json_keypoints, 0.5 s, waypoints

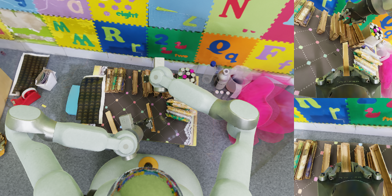R 632 25 71, 41 20 -89, 12 -98 -17, 27. L 404 5 113, 60 -30 -74, 12 -88 45, 15. Camera 27 1 1249, 39 2 -92, 7 -100 1
{"right": {"points": [582.9, 0.9, 177.7, 629.0, 48.0, 74.7, 634.4, 2.1, 66.8]}, "left": {"points": [332.4, 40.7, 202.3, 406.1, -11.0, 121.0, 402.0, 20.2, 105.1]}}

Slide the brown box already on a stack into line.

{"right": {"points": [579.5, 19.0, 176.3, 626.9, 58.8, 71.1, 632.6, 15.7, 66.5]}, "left": {"points": [332.5, 40.7, 202.4, 406.0, -9.2, 120.2, 402.3, 18.7, 105.9]}}
